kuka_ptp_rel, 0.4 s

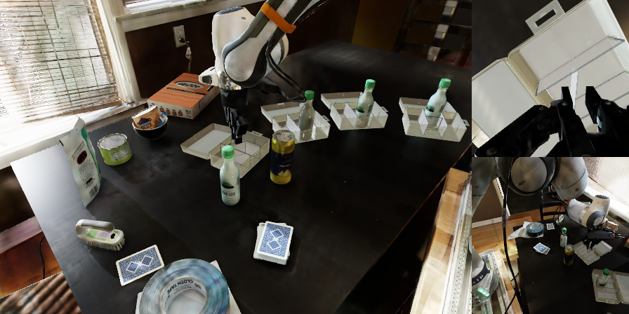R joints -22 44 16 -103 -20 144 -50, 639 -81 70, 0 -2 -100, -84 54 -1, 22. Camera 195 495 546, 49 -63 -60, -80 -60 -3

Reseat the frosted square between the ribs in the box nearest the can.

PTP_REL {A1 0.67, A2 -0.16, A3 -0.63, A4 0.09, A5 0.54, A6 -0.08, A7 -0.17}
GRIP(21.7)
